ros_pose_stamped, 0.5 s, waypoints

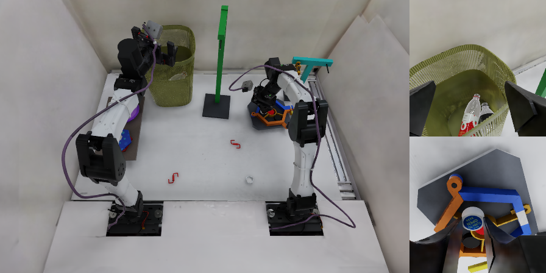R 459 -236 74, 10 27 -96, 95 -30 2, 28. L 522 185 386, 91 -42 8, -41 -90 -13, 90. Camera -190 44 943, 50 -1 -87, -1 -100 0
right_pose: {position: {x: 0.4586, y: -0.2357, z: 0.0739}, orientation: {x: -0.798, y: -0.585, z: -0.122, w: 0.078}}
right_gripper: {position: 0.0283}
left_pose: {position: {x: 0.5218, y: 0.1849, z: 0.3857}, orientation: {x: 0.652, y: -0.188, z: 0.726, w: 0.111}}
left_gripper: {position: 0.0897}

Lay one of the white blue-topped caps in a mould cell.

right_pose: {position: {x: 0.4585, y: -0.2347, z: 0.0629}, orientation: {x: -0.798, y: -0.587, z: -0.112, w: 0.082}}
right_gripper: {position: 0.0182}
left_pose: {position: {x: 0.5212, y: 0.1848, z: 0.3864}, orientation: {x: 0.654, y: -0.188, z: 0.725, w: 0.112}}
left_gripper: {position: 0.0898}
